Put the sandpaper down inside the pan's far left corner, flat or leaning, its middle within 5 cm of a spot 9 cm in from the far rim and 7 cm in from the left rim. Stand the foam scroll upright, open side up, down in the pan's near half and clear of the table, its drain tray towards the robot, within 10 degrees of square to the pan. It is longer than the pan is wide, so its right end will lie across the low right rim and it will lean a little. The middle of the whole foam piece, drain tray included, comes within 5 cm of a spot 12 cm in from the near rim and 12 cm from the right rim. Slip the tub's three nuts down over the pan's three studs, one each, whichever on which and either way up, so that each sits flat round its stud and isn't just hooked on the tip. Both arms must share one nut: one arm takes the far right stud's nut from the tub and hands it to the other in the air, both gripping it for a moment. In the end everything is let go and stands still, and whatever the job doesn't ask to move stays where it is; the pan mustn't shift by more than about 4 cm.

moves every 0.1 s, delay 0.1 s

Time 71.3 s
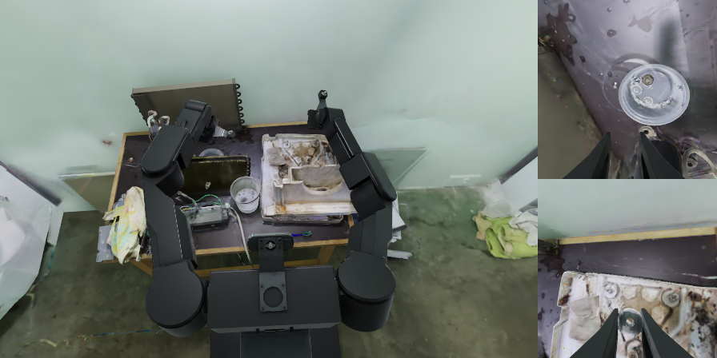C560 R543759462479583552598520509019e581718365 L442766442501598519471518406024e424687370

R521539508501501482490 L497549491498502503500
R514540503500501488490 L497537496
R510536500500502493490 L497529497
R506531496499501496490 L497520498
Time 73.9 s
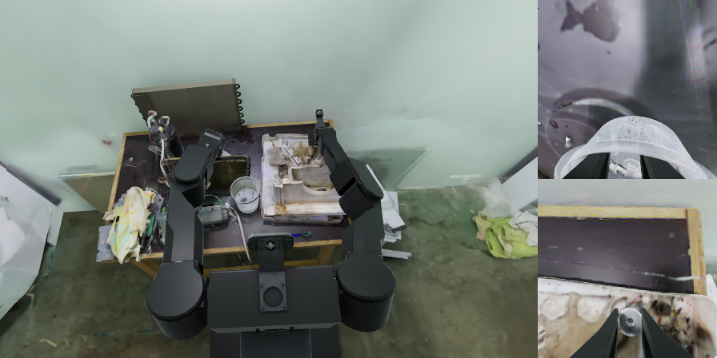C560 R548786462496584555600500508019e573722366 L442795439498599517468515406024e438704372

L497501500
hold
hold
hold
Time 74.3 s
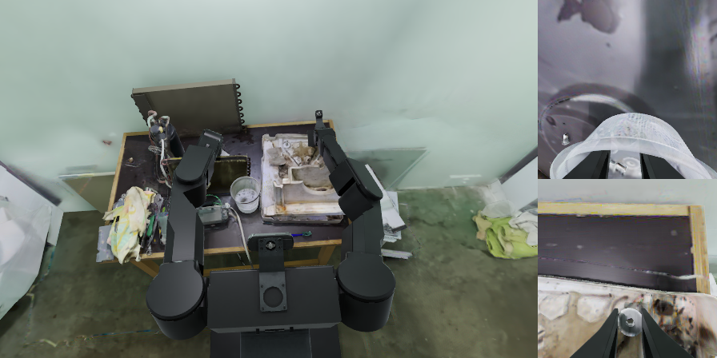C560 R548786462496584554600500508019e573723366 L441795439498599517469515406024e439704372

R501501500 L501501499500500500476
R501502499 L501501499500500500476
R501504499 L501501499499500499488
R501505499 L500501499499500499488
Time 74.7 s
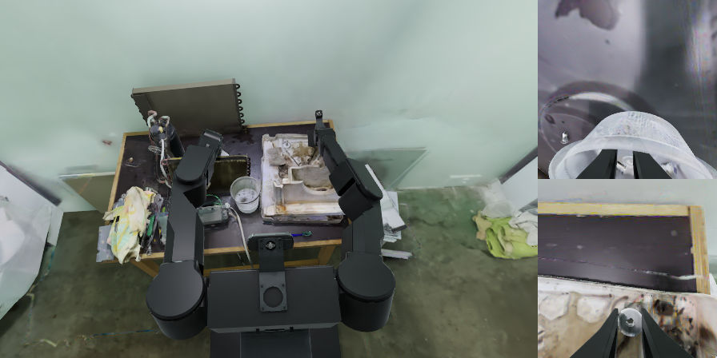C560 R548787462496584555600500508019e573723366 L441795439499599517469515406012e439704372

R501504500 L500501500500499501488
R500504500
R499504500
R500504499
